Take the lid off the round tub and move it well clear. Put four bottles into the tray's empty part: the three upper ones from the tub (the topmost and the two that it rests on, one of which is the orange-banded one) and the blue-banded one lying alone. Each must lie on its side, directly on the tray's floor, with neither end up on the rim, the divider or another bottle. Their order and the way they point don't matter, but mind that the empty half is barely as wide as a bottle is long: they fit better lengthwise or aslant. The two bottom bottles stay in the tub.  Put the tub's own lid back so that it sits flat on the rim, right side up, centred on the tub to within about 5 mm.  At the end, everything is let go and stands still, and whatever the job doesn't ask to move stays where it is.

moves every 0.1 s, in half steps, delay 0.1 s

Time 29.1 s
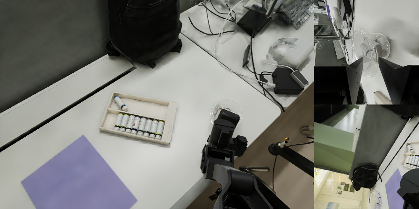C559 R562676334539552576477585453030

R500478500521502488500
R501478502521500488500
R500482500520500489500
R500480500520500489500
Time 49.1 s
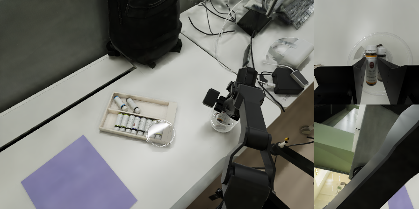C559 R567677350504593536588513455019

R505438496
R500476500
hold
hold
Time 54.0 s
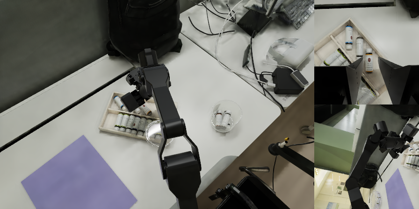C559 R488674364476591533579498561030

R514500502500506500500
R551502505496522498500
R603502507492544496500
R652500504489566493500
R683502491488580492500
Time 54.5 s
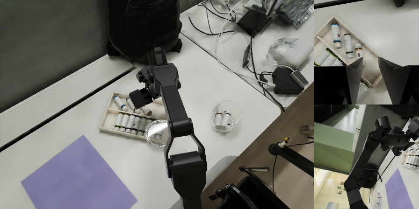C559 R497674365482592534587499550030

R702498476488590492500
R705496458490592490500
R699492445491592489500
R680492437494586489500
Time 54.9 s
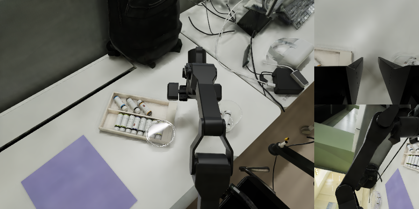C559 R541673360512595528599492485030

R653490436495574491500
R611492447497556493500
R565494466498532494500
R524496486500514497500
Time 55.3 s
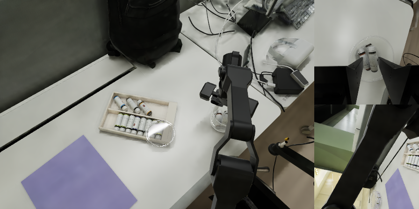C559 R567672349528595516582485445030

R503500497
hold
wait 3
R500512500502494499500
R502524499504490499500
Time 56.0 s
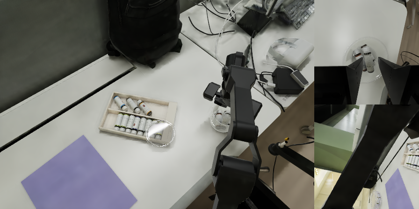C559 R570671348530594515579485440030

R502532499504488499500
R502530499504488499500
R503528497504488499500
R503528500504488499500
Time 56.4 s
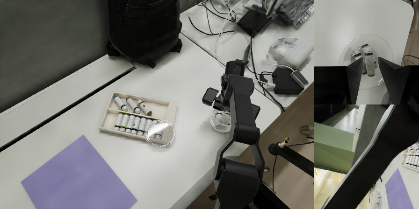C559 R570677347529594520583486446030

R503528500504490499500
R502530499504490499500
R502530499504488499500
R503528500504488499500
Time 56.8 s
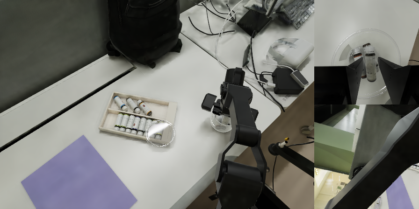C559 R571683347528593525587487452030

R503518500502494499500
R502512499
R500504500500500500495
R500502500500500500495
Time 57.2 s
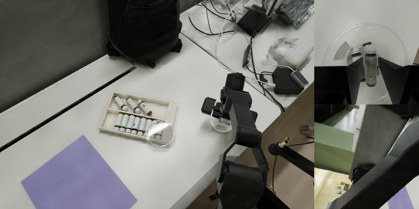C559 R571686347527592527589487456029

R500500500500498500490
R499500498500498500490
R500502500500500500495
R500502500500500500490
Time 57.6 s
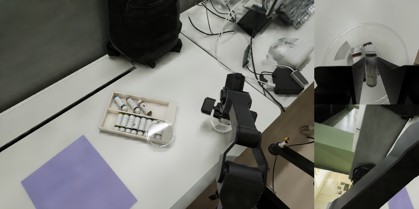C559 R571686347527592528589488456021

R500498500500500500495
R500500500500500500495
R498456501500500500495
R497410503500500500505
